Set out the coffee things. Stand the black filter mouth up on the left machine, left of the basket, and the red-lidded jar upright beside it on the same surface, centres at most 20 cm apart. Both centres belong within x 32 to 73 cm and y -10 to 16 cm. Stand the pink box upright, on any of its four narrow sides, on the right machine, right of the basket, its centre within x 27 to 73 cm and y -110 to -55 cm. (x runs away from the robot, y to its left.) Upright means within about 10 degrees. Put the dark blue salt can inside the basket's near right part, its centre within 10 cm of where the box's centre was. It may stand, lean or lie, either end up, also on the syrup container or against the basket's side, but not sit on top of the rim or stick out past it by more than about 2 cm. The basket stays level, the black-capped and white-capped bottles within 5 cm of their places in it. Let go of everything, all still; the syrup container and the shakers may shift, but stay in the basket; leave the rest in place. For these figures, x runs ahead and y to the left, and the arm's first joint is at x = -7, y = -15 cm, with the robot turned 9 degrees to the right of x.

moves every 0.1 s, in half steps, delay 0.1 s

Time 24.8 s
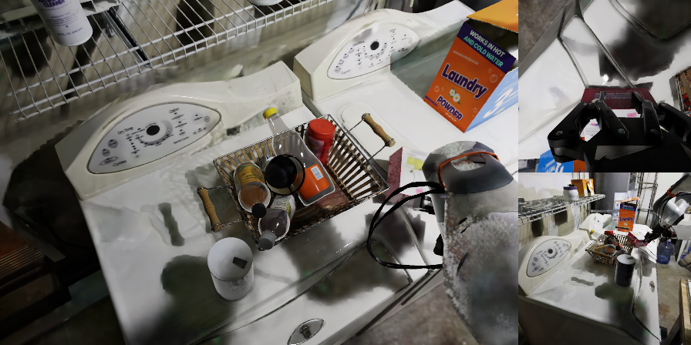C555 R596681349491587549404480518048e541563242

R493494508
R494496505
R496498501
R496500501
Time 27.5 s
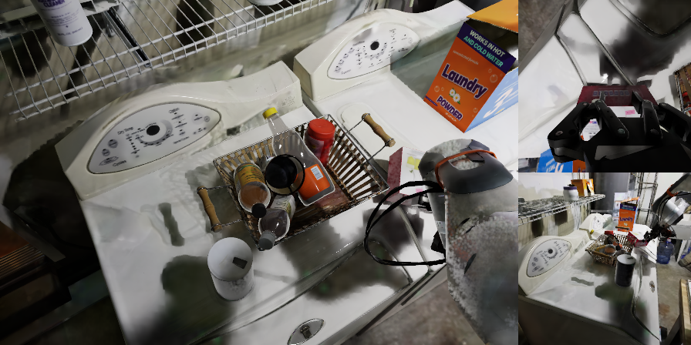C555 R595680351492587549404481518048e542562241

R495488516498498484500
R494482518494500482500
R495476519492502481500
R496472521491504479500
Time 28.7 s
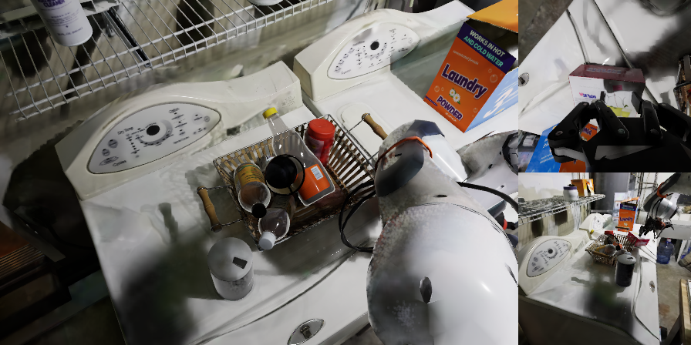C555 R594669360508590544401500517048e527568243

R511472534492502503500
R511472540490504503500
R508476542490502503500
R507480545485502504500
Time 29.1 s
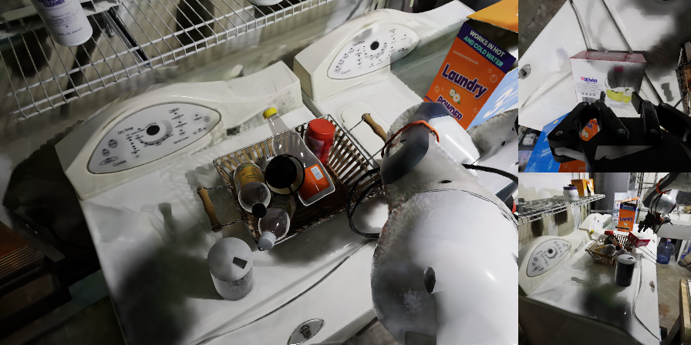C555 R596663365507590543402500517048e528568246

R507482548482502503500
R508486549480502503500
R508488549478504504500
R506496551477504503500
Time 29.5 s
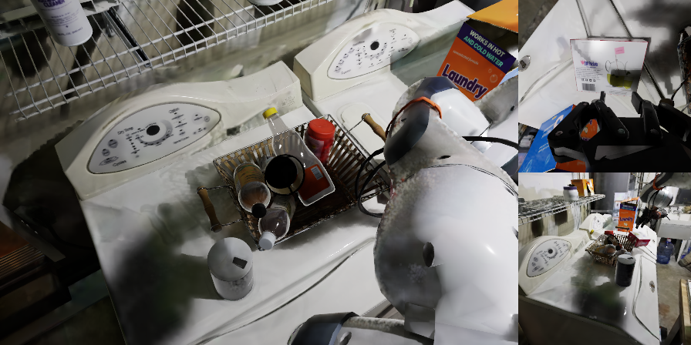C555 R597658372506592539401499517048e530570251

R506502551475504504500
R506510551472502504500
R508516549472502504500
R508522547471504505500
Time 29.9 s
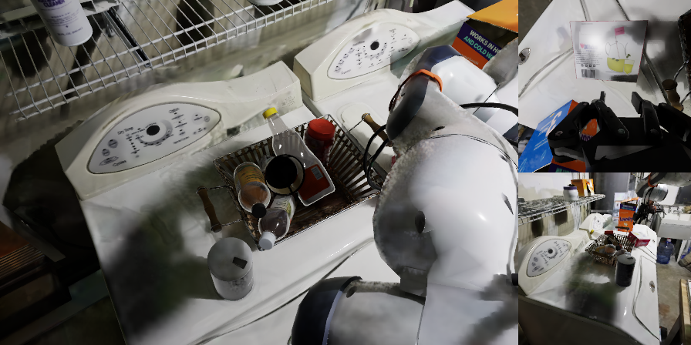C555 R599653380504594533401499517048e532573259

R508528542470504503500
R506534541470504503500
R505540539467504503500
R505548539467504503500
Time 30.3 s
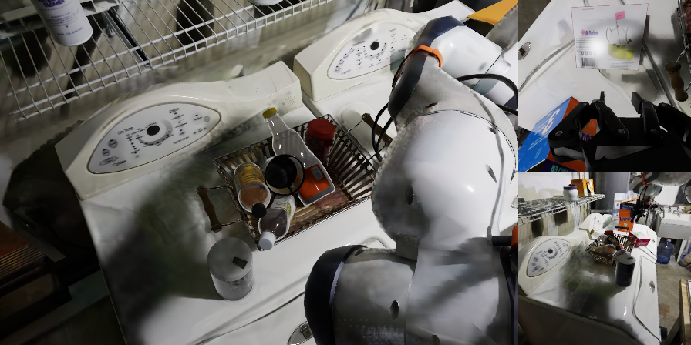C555 R600651387503597525401499517048e536578268

R505552539465504504500
R506544531470504503505
R506536521472504504505
R503508508477504503519
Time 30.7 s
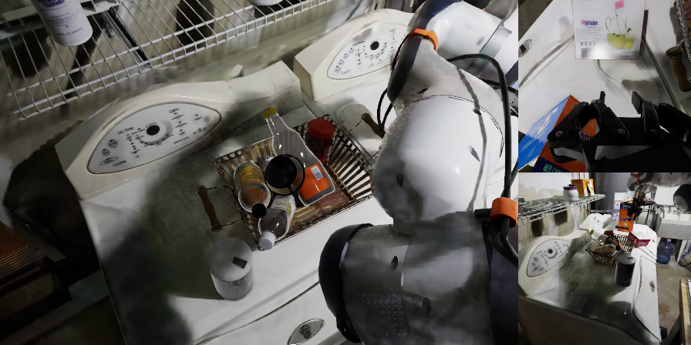C555 R601650394502598518401499517051e540584277

R499484498480504503515
R495472494482504503525e540510519
R493470491484504505516e539506515
R490488487485502507515
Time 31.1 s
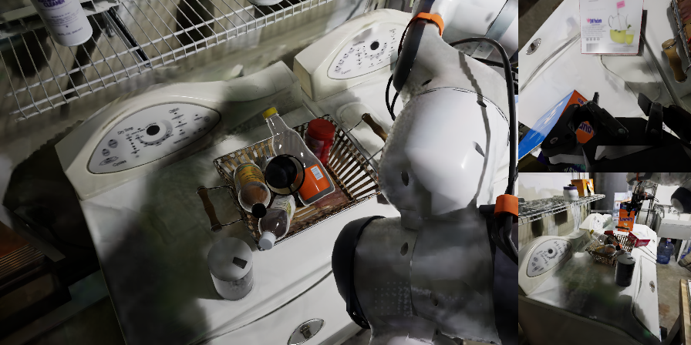C555 R603641396504599515402502517071e544586280

R487504487485502509510
R486526488485502509500
R486542488485504509500
R486550488485504509500
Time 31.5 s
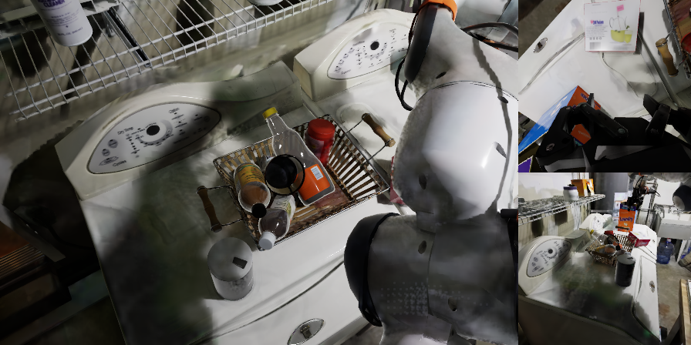C555 R603633396505599515402502517084e547585279

R485554487485502509500
R485554487483502508500
R485552487483502508500
R490546490486502505500
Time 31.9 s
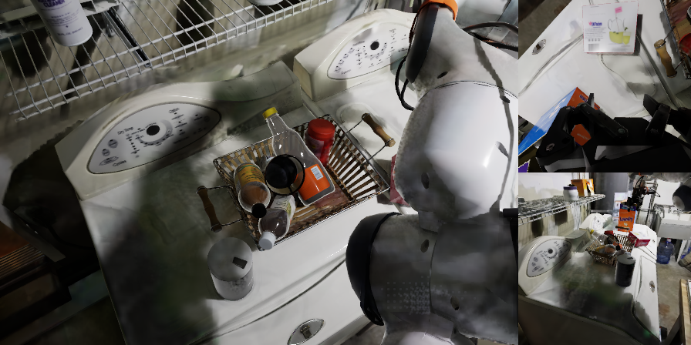C555 R602635395503599513402500517084e548585280

R496532495491502502500
R502518499
R501506502
hold
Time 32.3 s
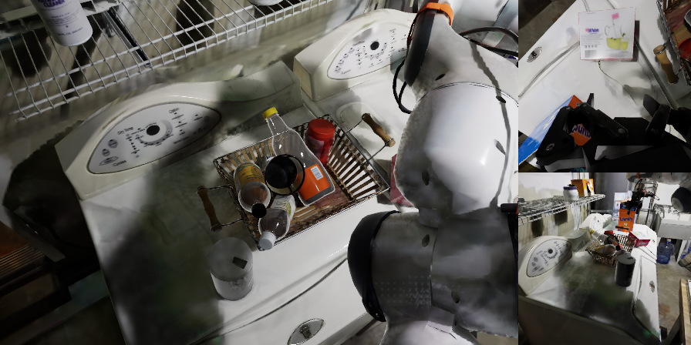C555 R601640394501600508402499518084e549586281

R500496503
hold
hold
hold
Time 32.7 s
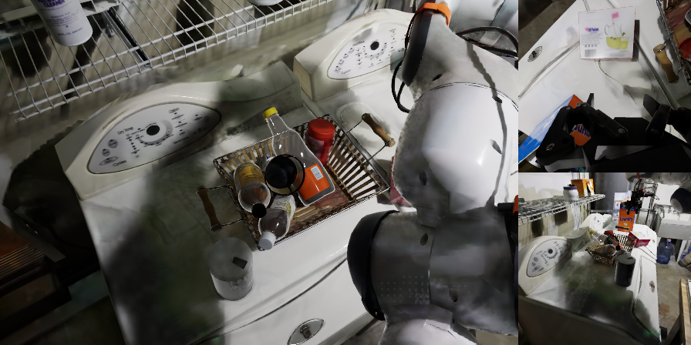C555 R601640394501600508402500518084e549587282

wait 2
R503502490504502505500
R506504482506502511500
R518506461511508524500
R520510441519510538500
R531510413530514555500
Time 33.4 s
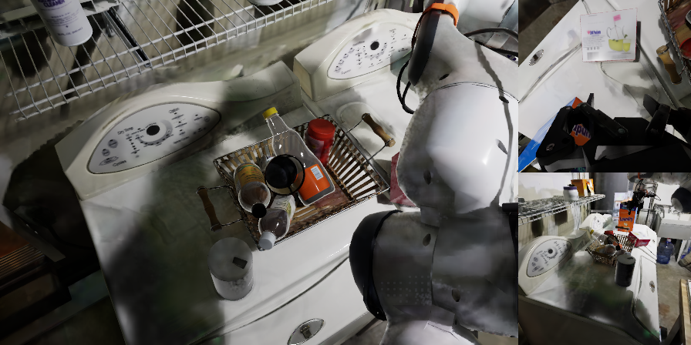C555 R604640392499600508402497522084e550585280

R534512390538516569500
R532514369543518581500
R526518361547520587500
R520528366549522589500e591416373
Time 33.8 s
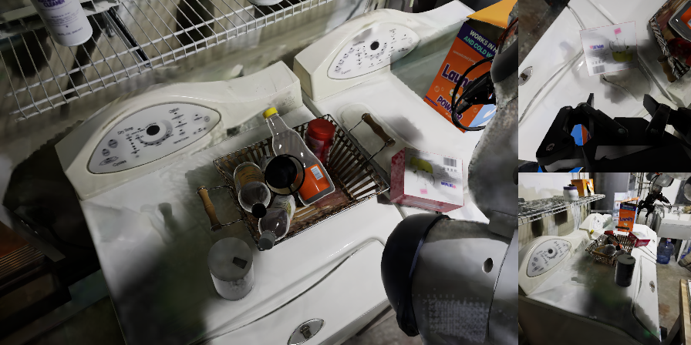C555 R615642377473593523410467529084e556576271

R516536374549522589500e590440394
R503556389550522588500
R495568405549522586500
R489594427548524582500
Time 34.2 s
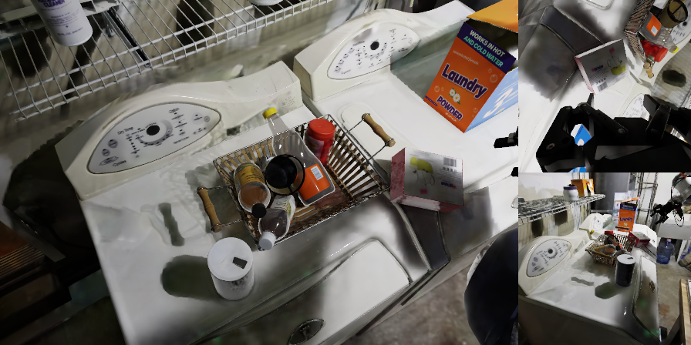C555 R622648358442567546438427528084e568570261

R490616445545526577500
R490626465536524566500
R493632478530522558500
R481614502523516543500
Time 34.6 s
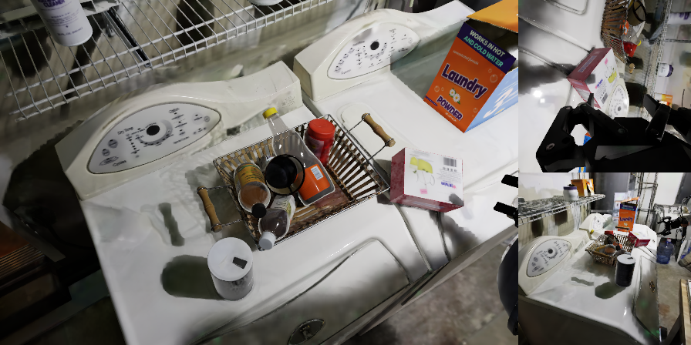C555 R622661348428528564475404515084e579575267

R472594519517514532500
R471562528512510519500
R472536526507506509500
R484514518505506504500
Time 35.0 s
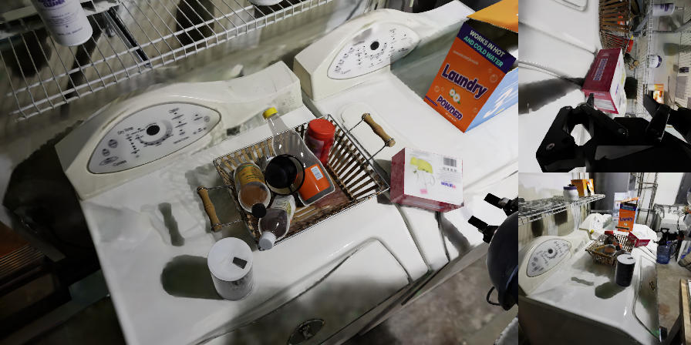C555 R619676349428511569493401509084e586586276

R495502509506506501500
R501500504504506499500
R501502502504506499500
hold
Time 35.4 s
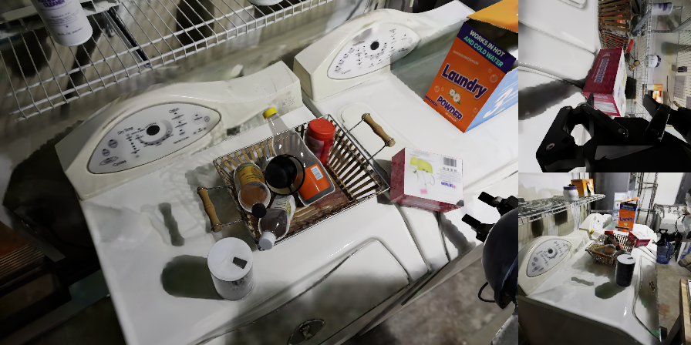C555 R617676351428509569495400507084e586587277

hold
R497504500
R497504500
R496504498
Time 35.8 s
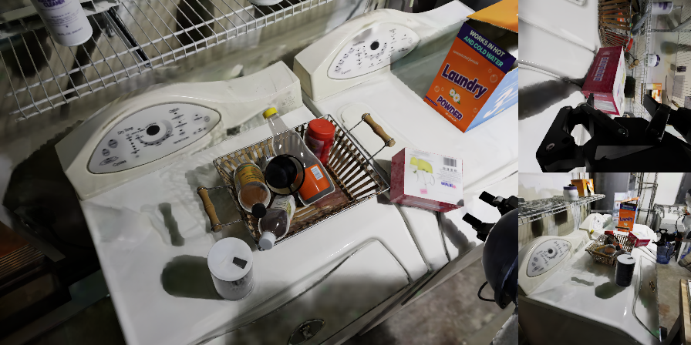C555 R618676351429508570494400506084e586587277

R497504500
hold
hold
hold
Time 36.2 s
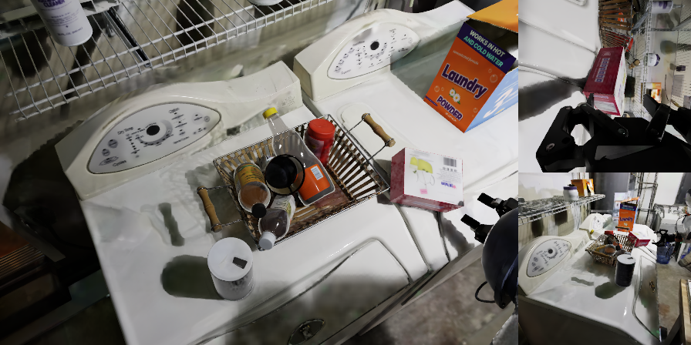C555 R617677351430507571495400505084e586587277

hold
R493498508
R487496515
R476494524
R466492531
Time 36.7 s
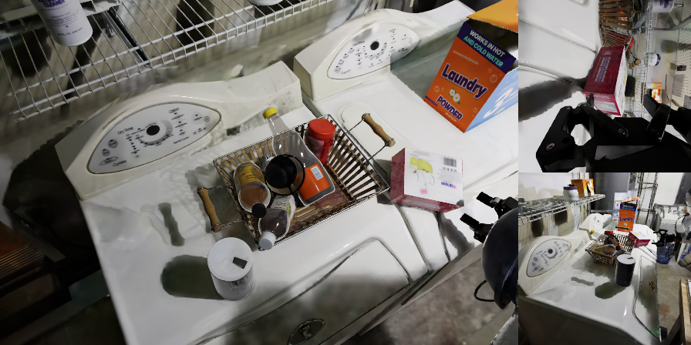C555 R617677352430508571495400505084e586587277

R465488530
R468482527
R473478521
R478472517
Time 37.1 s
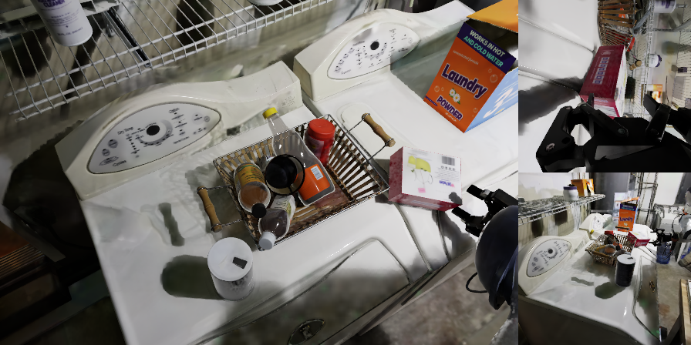C555 R613676356430508571493400504084e583586277

R479470516
R479470516
R478472517
R478472517494500502500
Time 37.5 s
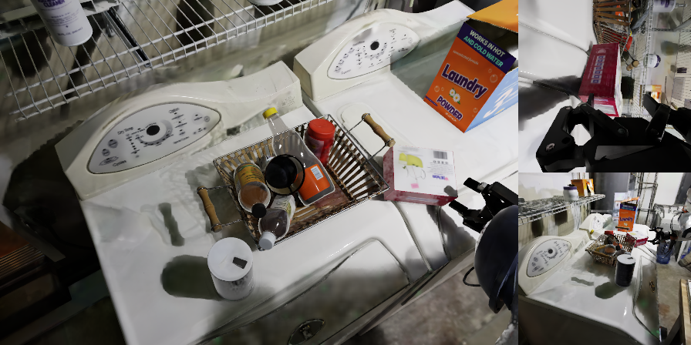C555 R610672359430508571493400504084e581583275

R479476516494500502500
R481478515
R486484508
R491490505
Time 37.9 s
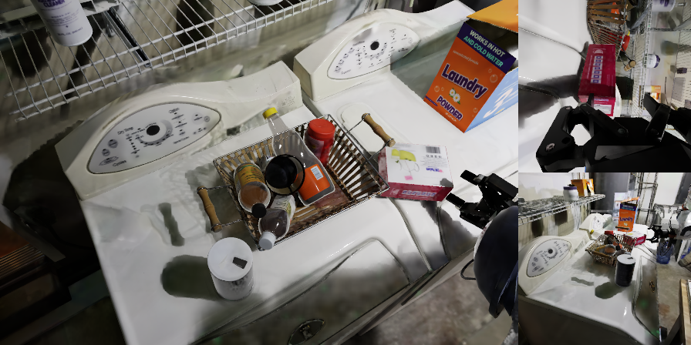C555 R608669361430508571493400505084e580581274

R499496496
R507502489
R509516485
R512526486
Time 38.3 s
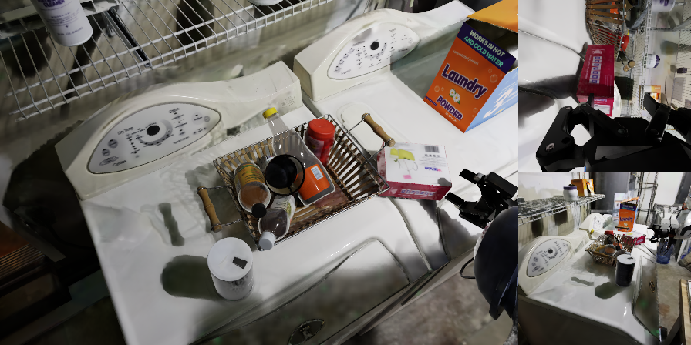C555 R607669361430508571493400505084e579581273

R510526487
R508532491
R504532495
R503532498
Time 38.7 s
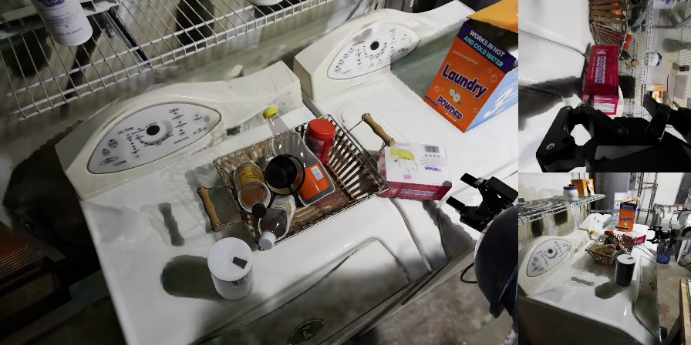C555 R609672360431509572494400507084e580581274

R502530499
R502528499
R502526499
R503524500
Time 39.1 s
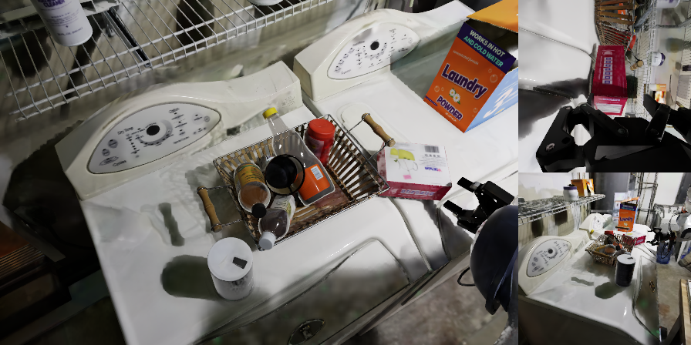C555 R608675359431510572494400507084e580583275

R503518500
R503512500
R503508500
R504504502
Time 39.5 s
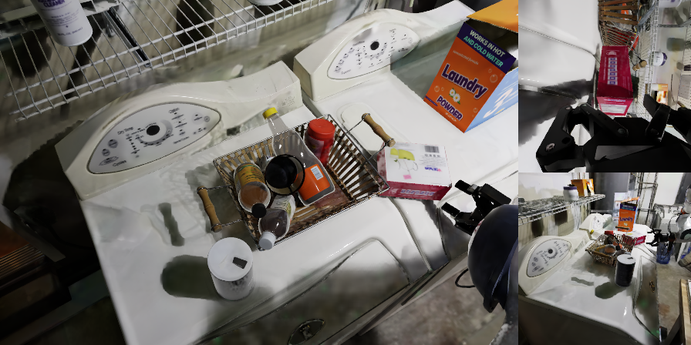C555 R608677359431510572494400508084e581584277

R506504501
R504506502
R503504500
hold
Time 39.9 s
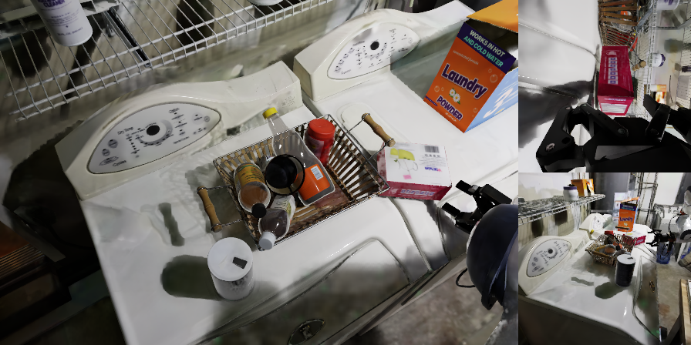C555 R609678359430509571494400507084e581586278

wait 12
R491498505
R486498511
R476496521
R468498530
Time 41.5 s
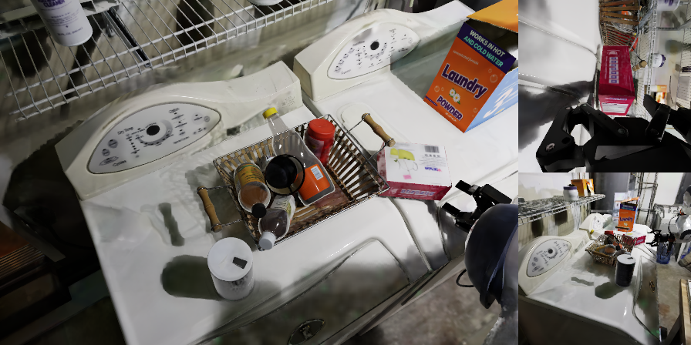C555 R609678360430509571494400506084e581587278

R461500535
R461502538
R469504535
R475502530
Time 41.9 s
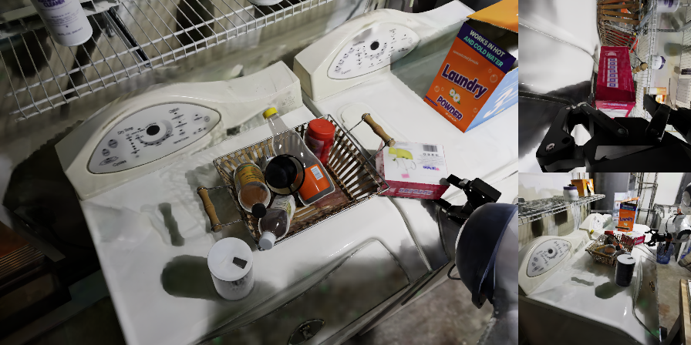C555 R604678364429508570494400505084e579586279

R485502519
R493500513
R497498510496504501460
R499496508496504501460
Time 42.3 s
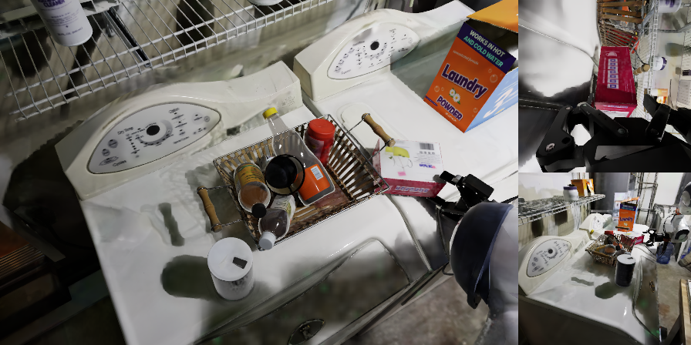C555 R602678366429508570494400505082e578586279

R499490508496504501460
R498488507496504501460
R498486507496504501460
R496484505497504502460
